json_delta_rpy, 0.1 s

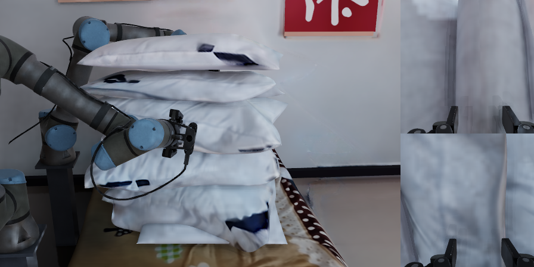R 523 -263 471, 31 88 -35, -20 -30 -93, 53. L 622 163 476, 0 -94 -33, -13 -33 94, 52. Camera 487 -1535 950, 7 93 -35, 100 -8 0

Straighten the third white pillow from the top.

{"right": {"position": {"x": 1.5, "y": 3.8, "z": -0.3}, "rotation": {"roll": 0.0, "pitch": -0.1, "yaw": -0.3}, "grip": 0.60}, "left": {"position": {"x": -1.8, "y": -4.6, "z": -0.1}}}
